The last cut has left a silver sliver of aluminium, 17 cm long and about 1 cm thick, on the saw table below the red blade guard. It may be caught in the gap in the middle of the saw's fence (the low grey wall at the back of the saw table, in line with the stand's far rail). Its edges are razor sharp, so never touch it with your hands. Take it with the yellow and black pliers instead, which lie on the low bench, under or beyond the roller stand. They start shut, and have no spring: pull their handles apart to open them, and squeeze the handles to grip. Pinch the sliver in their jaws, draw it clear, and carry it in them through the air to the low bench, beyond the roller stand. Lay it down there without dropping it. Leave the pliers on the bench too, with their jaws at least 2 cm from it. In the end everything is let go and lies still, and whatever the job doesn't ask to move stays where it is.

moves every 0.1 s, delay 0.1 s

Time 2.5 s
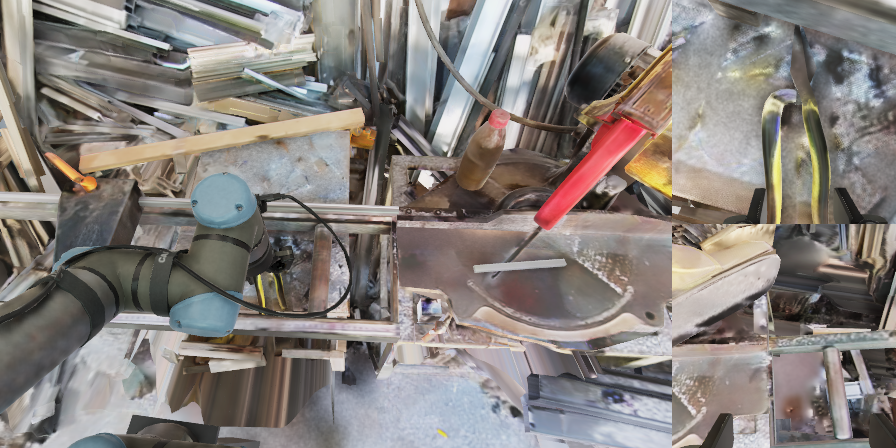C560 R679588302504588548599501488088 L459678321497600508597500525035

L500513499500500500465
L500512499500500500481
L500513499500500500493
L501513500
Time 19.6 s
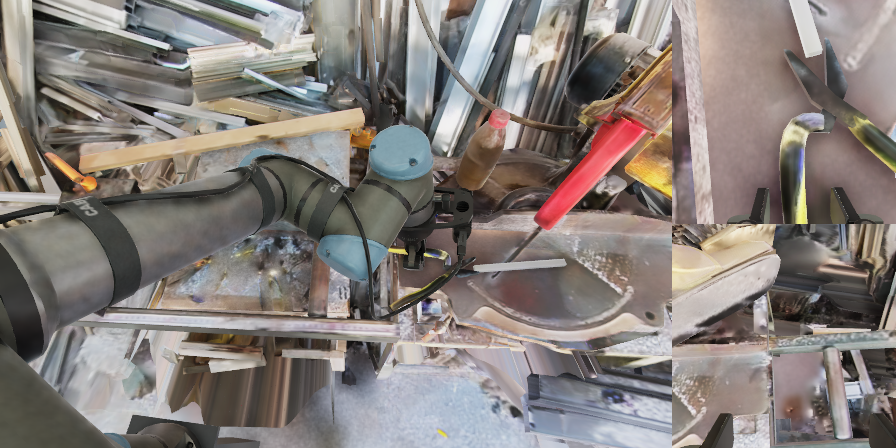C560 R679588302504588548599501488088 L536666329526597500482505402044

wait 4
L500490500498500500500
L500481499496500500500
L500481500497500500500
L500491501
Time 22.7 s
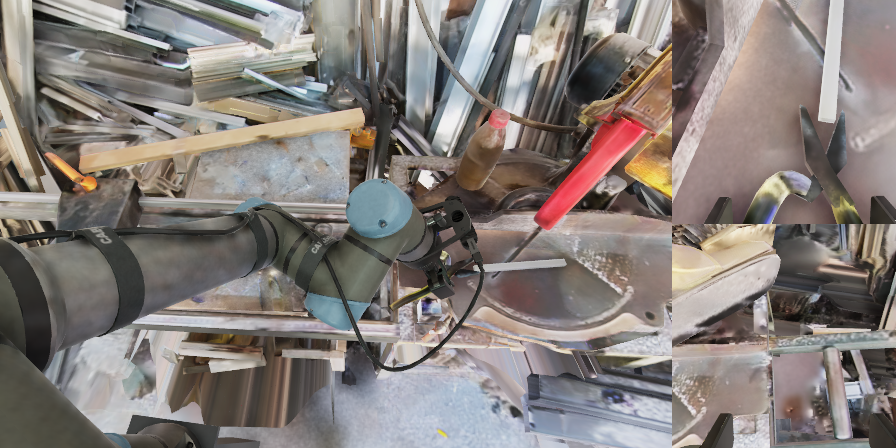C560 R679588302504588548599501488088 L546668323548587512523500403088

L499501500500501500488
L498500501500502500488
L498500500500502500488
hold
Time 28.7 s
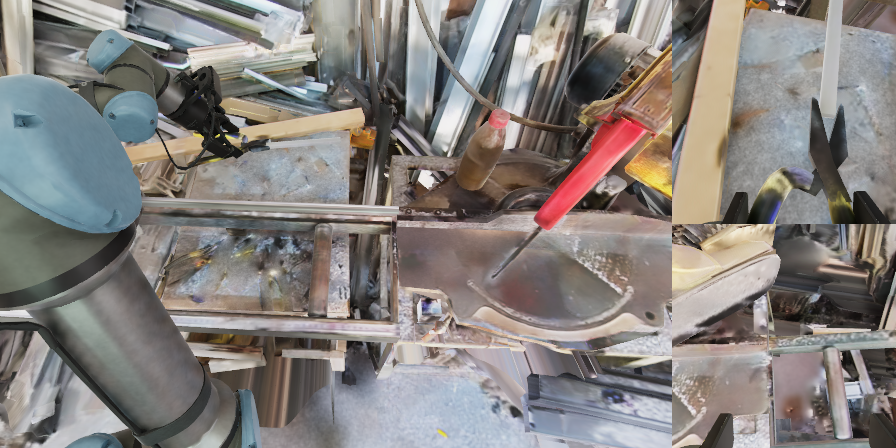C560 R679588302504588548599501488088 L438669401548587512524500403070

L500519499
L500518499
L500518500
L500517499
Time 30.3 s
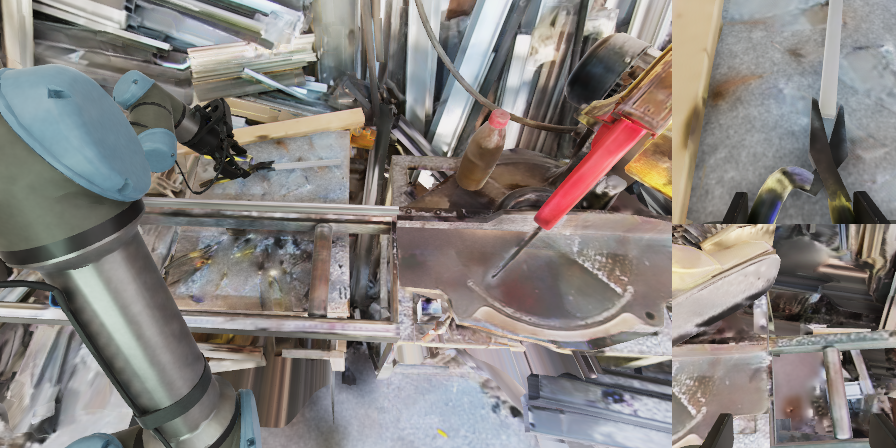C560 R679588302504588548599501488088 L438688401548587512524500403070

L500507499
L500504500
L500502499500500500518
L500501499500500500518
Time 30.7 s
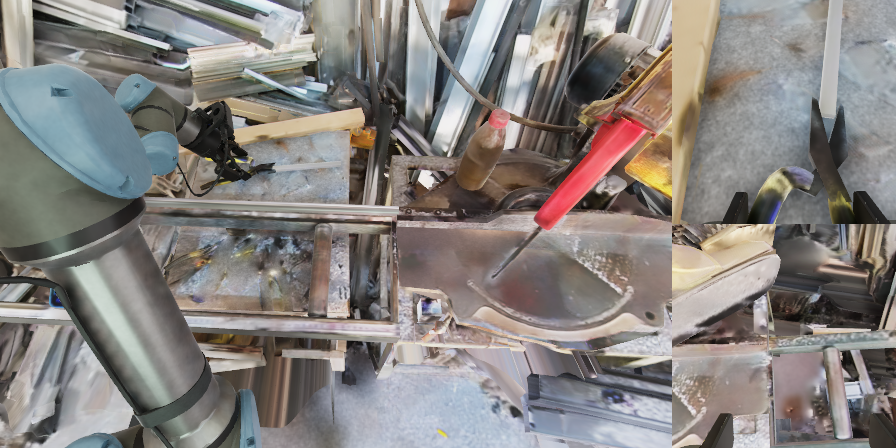C560 R679588302504588548599501488088 L438690400548587512524500403070

L500501499500500500518
L500500500500500500514
hold
hold
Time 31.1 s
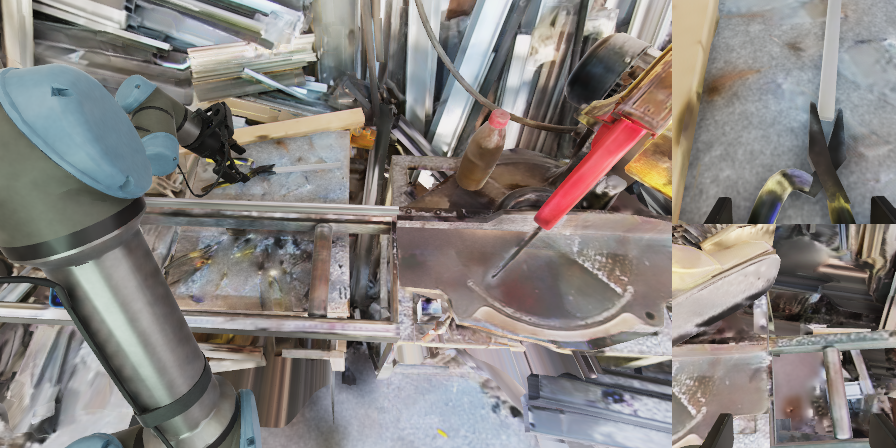C560 R679588302504588548599501488088 L438690400548587512524500403088

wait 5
L500486500
L500472500
L500474500
L500487501
hold
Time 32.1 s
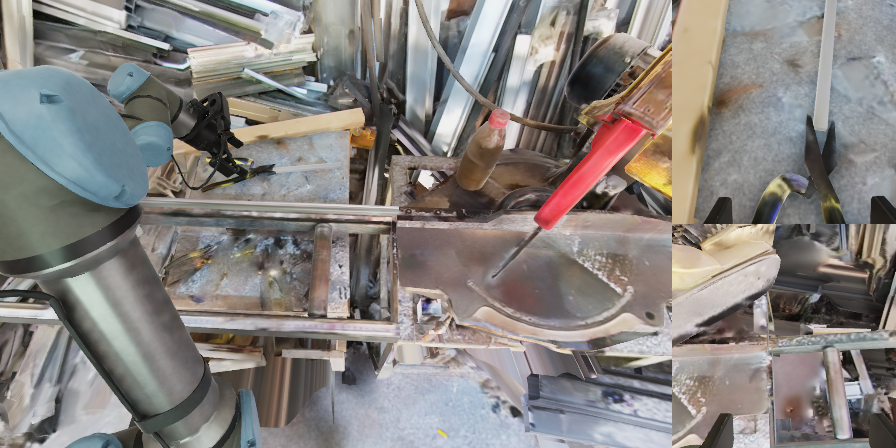C560 R679588302504588548599501488088 L438683400548587512524500403088

hold
hold
L495499504500507500460
L491498507500515500460
L487499510500522500460
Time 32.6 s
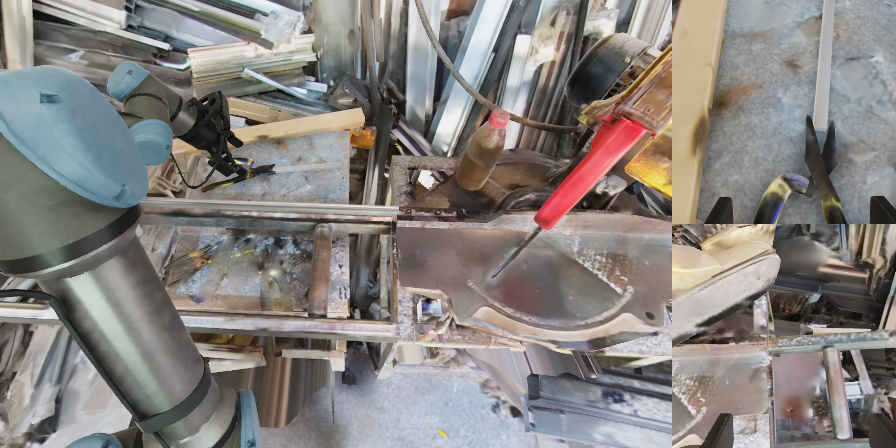C560 R679588302504588548599501488088 L437683402549587508517500401071

L488501508500522500473
L489506507500519500489
L491511506500515500500
L495516503499508500500
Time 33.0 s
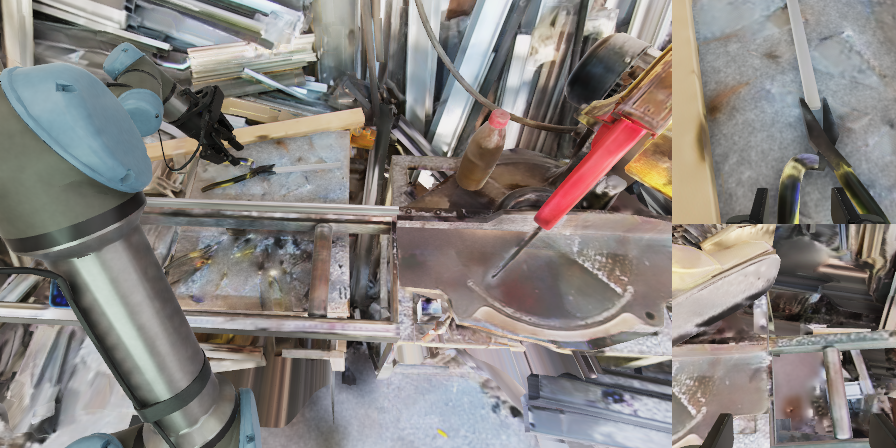C560 R679588302504588548599501488088 L433684404550587496492500400044

L497518501499503500500
L500513499
L500509499
L500506499
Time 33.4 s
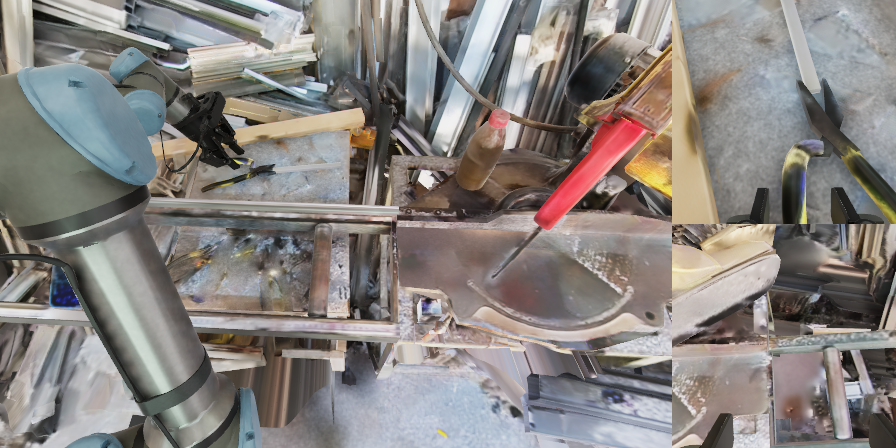C560 R679588302504588548599501488088 L433688405550587495489500401044

L500505499
L500503499
L500501499500500500467
L500500499500500500467
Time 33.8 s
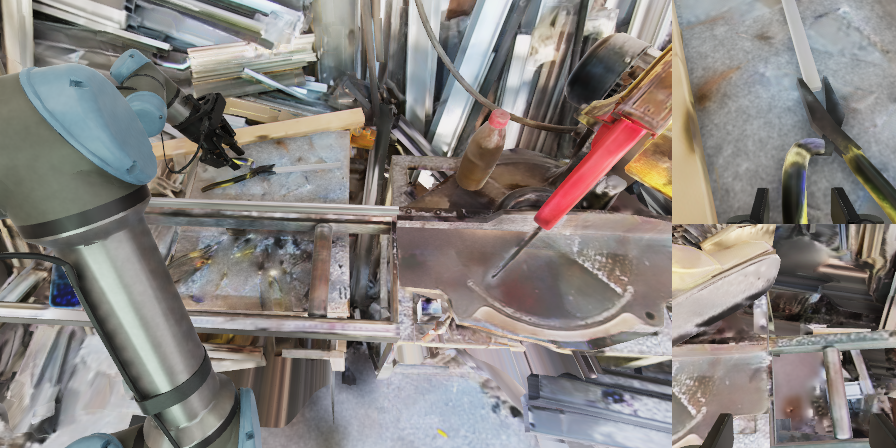C560 R679588302504588548599501488088 L433689405550587494489500401044

L500500499500500500460
L500499500500500500474
L500499500500500500474
L500499500500500500474
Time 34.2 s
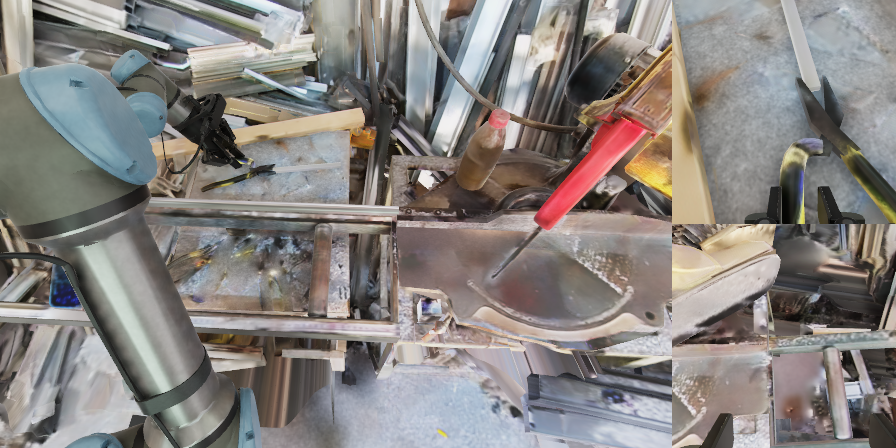C560 R679588302504588548599501488088 L433689404550587494489500401027

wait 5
L499497500
L498495500
L492495499
L487496499
L488497499
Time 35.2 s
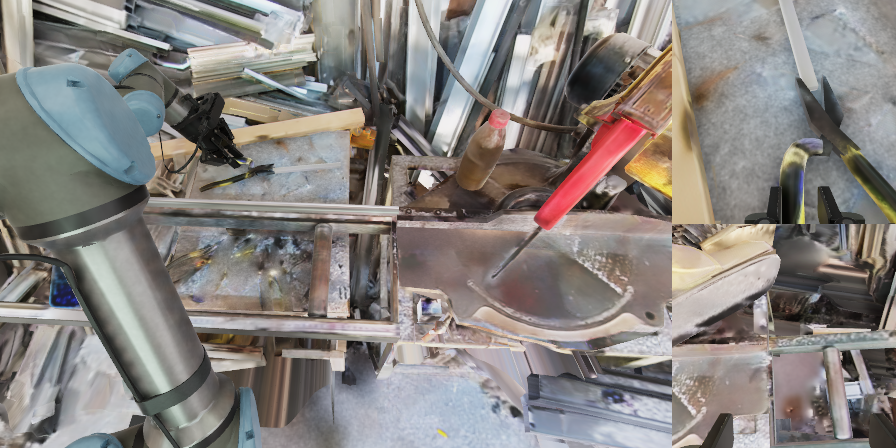C560 R679588302504588548599501488088 L430688404550587494489499401027

L488498499
L487498498
L483498498
L489498499
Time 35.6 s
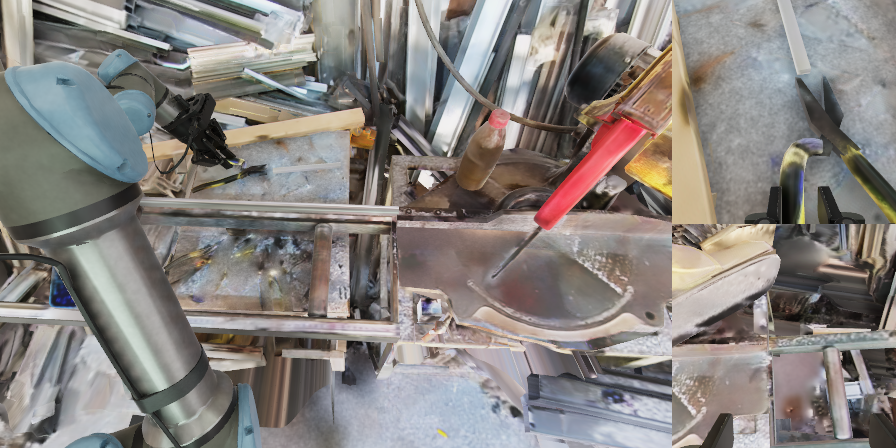C560 R679588302504588548599501488088 L427688403550587494489499401027

L490501499
L491503499
L492503499
L496502499
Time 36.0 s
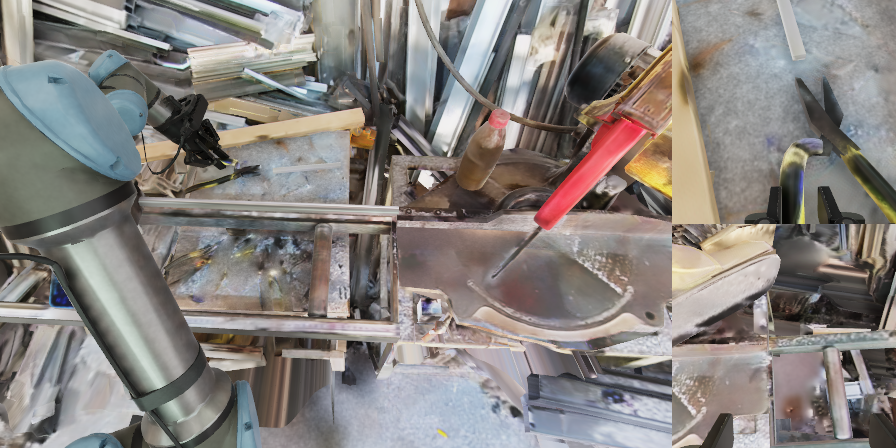C560 R679588302504588548599501488088 L423688403550587495489500401027

L499502499
L500502499500500500517
L500502499500500500517
L500502500500500500517
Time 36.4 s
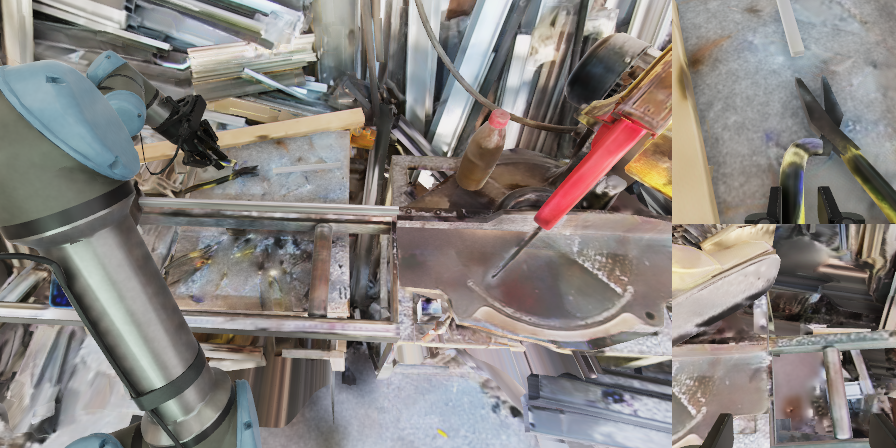C560 R679588302504588548599501488088 L422688402549587495489500401033

L500501500500500500511
hold
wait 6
L500479500
L500458500
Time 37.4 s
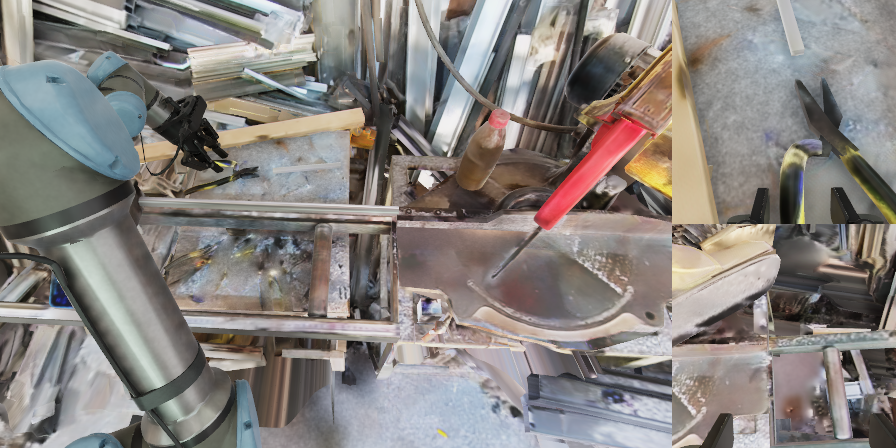C560 R679588302504588548599501488088 L422688402550587494489500401044

L500461501
L500480501
L500498501
hold
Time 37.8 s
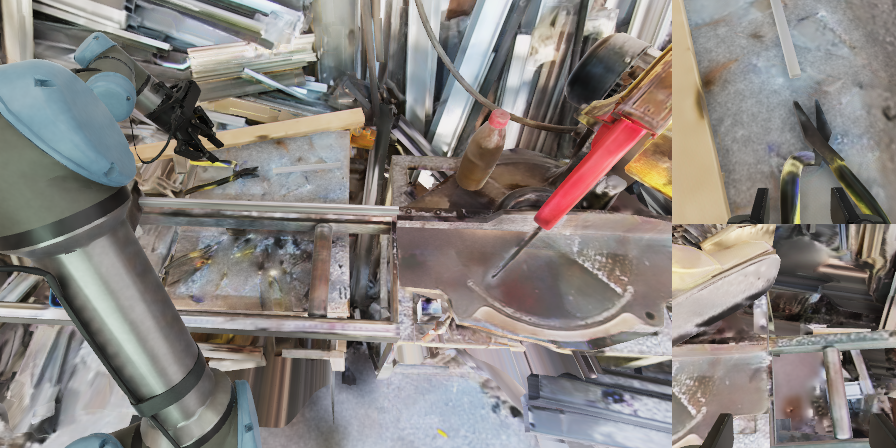C560 R679588302504588548599501488088 L422678403550587495489500401044

L500498501
L500498501
L500498501
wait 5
L500477500500500500540
L500455500500500500540
L500437500500500500540
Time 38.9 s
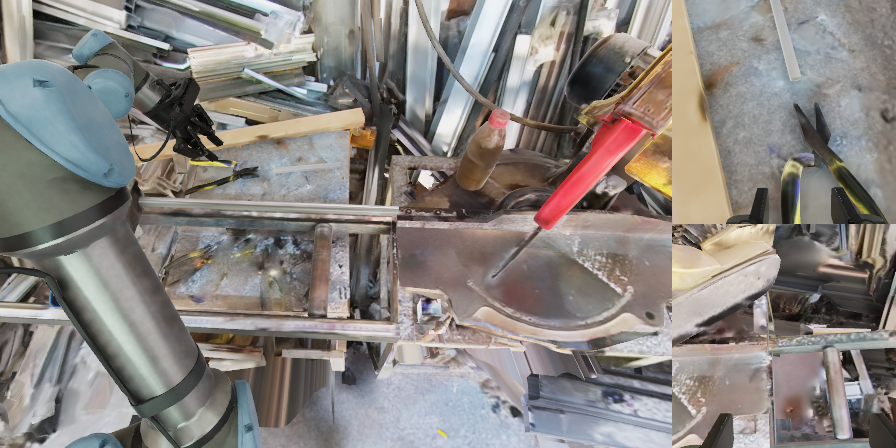C560 R679588302504588548599501488088 L422674402550587494489500401051

L500439500500500500531
L500438500500500500518
L500438500500500500505
L500460500
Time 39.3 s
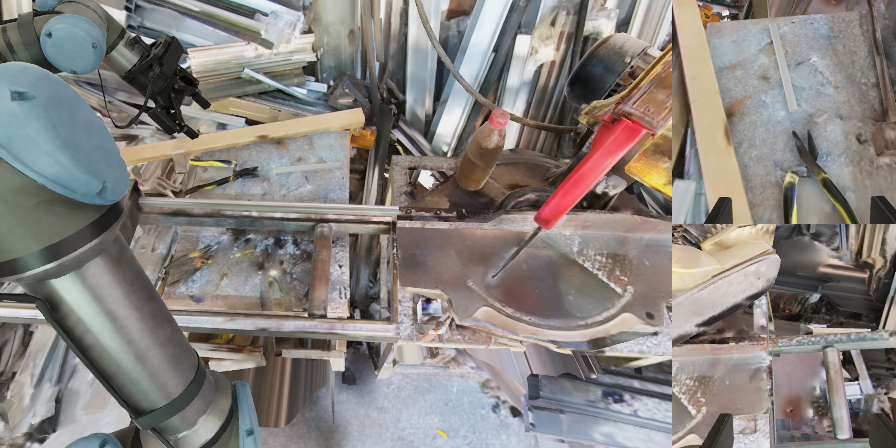C560 R679588302504588548599501488088 L422648402550587494489500401088

L500483500
hold
hold
hold
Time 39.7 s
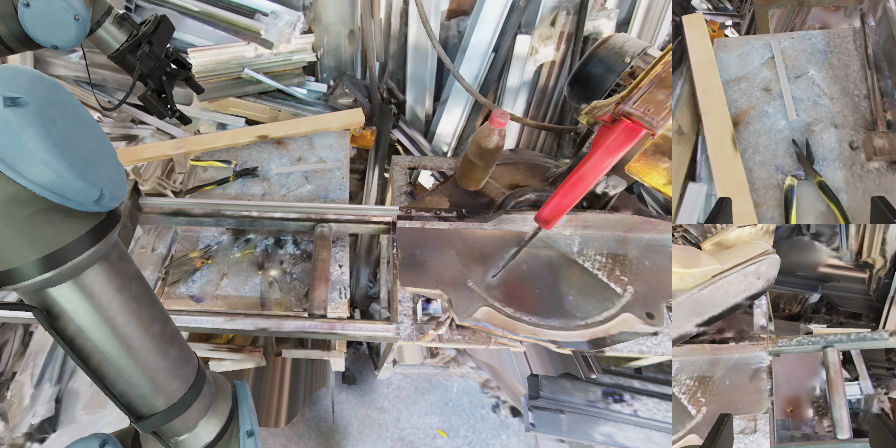C560 R679588302504588548599501488088 L422644403550587495489500401088

hold
hold
hold
hold
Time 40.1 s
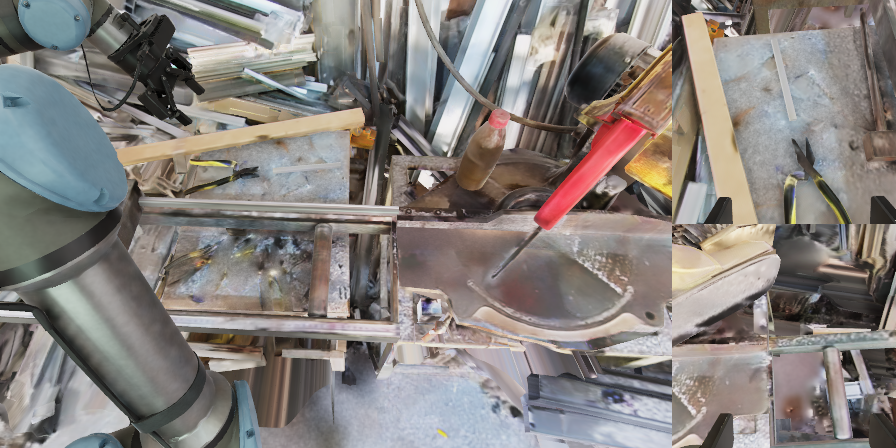C560 R679588302504588548599501488088 L422644403550587495489500401088

hold
hold
hold
hold
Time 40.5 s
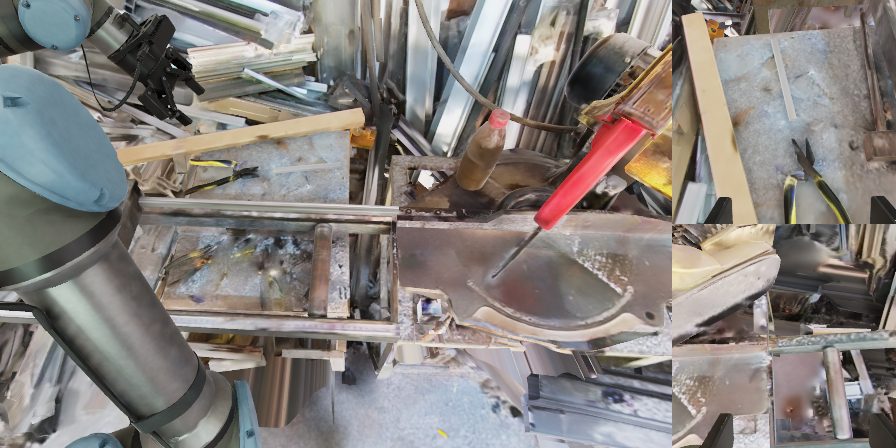C560 R679588302504588548599501488088 L422644403550587495489500401088

hold
hold
hold
hold
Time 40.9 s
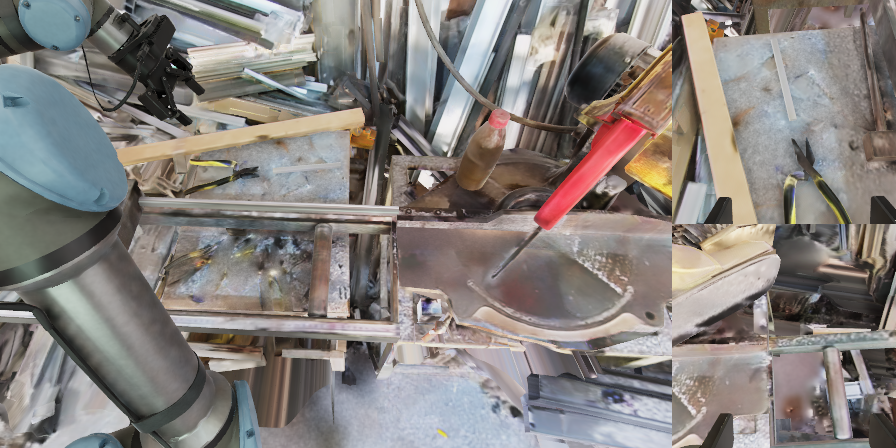C560 R679588302504588548599501488088 L422644403550587495489500401088

done
